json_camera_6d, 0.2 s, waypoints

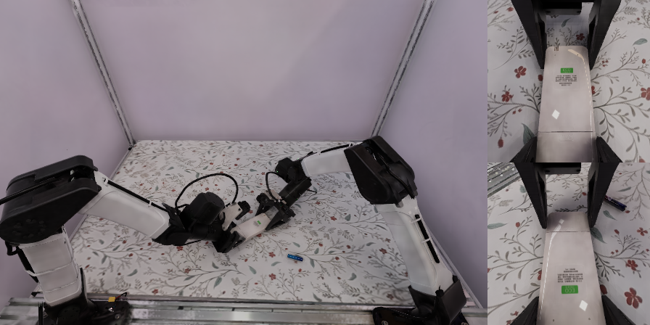R 66 190 762, -70 72 5, -51 -54 67, 55. L -21 217 716, 63 29 72, 51 54 -67, 54. Camera 653, -2 -76 -65
{"right": {"position": [0.066, 0.190, 0.762], "rotation": [-0.504, -0.440, -0.743, -0.511, -0.542, 0.667], "gripper": 0.055}, "left": {"position": [-0.021, 0.217, 0.716], "rotation": [0.581, -0.792, -0.189, 0.513, 0.536, -0.671], "gripper": 0.054}}

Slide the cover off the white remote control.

{"right": {"position": [0.066, 0.191, 0.764], "rotation": [-0.516, -0.437, -0.737, -0.508, -0.537, 0.673], "gripper": 0.030}, "left": {"position": [-0.036, 0.222, 0.710], "rotation": [0.583, -0.792, -0.182, 0.511, 0.532, -0.675], "gripper": 0.046}}
